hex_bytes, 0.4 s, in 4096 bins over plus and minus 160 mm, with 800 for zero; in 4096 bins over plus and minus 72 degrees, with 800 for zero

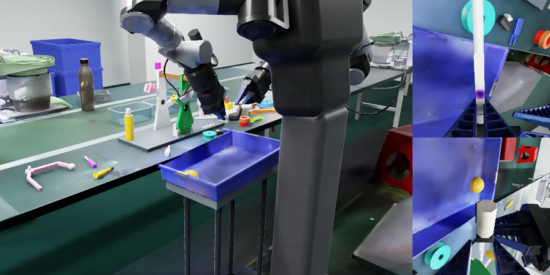R 113 333 1287, -54 56 -63, -32 -83 -46, 28. L 61 365 1260, 35 83 43, 29 -54 79, 9. Camera 473, 0 33 94, 100 -1 0

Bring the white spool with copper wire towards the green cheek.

800800800800800800BA485081D7FE7EC811824FFF
